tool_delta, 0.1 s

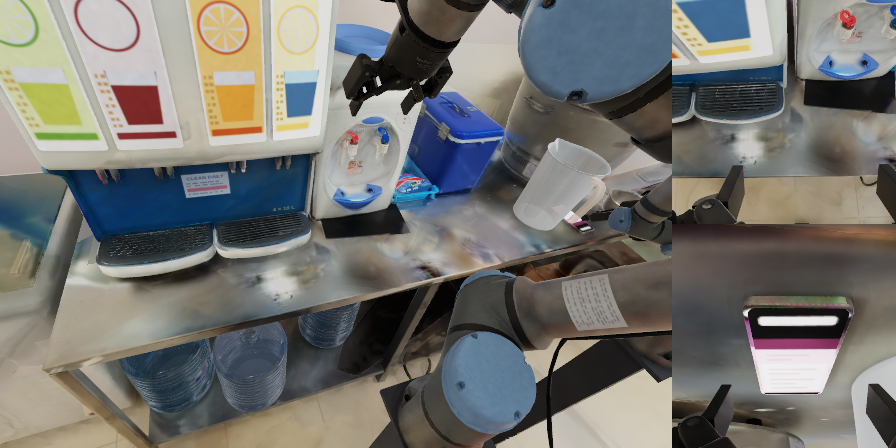R 1049 707 898, -26 75 61, -92 0 -39, 87. L 98 228 509, -16 88 45, 95 1 32, 87. Camera 765, 9 69 72, 99 -12 0

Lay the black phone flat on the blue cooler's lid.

R500499503500498500499 L500500500500500500501
